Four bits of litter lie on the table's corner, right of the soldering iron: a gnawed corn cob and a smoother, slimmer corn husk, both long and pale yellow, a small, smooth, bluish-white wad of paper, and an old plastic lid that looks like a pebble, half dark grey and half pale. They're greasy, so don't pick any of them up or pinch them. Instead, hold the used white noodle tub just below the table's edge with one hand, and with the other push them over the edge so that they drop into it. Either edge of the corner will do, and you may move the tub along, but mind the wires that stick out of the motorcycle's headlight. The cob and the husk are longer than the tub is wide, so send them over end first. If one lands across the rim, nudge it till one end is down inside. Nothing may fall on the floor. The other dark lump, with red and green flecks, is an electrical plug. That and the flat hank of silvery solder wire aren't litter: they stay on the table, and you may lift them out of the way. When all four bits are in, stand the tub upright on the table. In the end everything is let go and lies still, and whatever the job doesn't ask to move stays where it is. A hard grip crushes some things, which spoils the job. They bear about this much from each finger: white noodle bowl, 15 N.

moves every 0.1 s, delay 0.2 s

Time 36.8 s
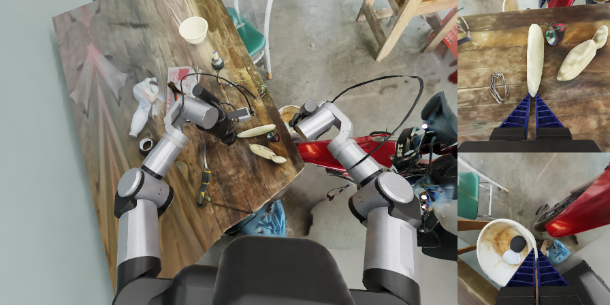C570 R552733356507591540572523435005e574652272 L487716343540591512529500404013e430650278

L516500500500497500500
L509500500
L507500501500499500500
L506500502
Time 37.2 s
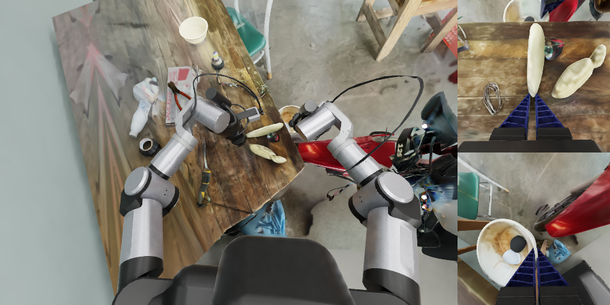C570 R552733356507591540572523435005e574652272 L494716342540591514534500406013e433651279

L508500501500499500500
L506501501
L506501501500499500500
L506500501
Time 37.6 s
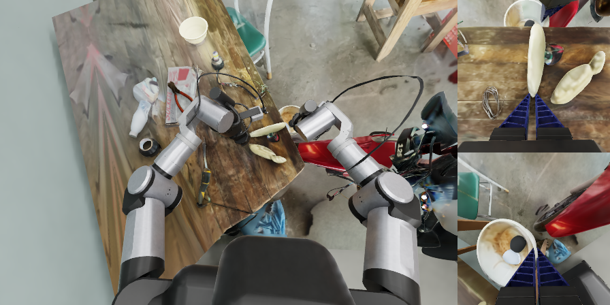C570 R552733356507591540572523435005e574652272 L497716343539591515536500407013e436650279

L506500501
L504500501500499500500
hold
hold
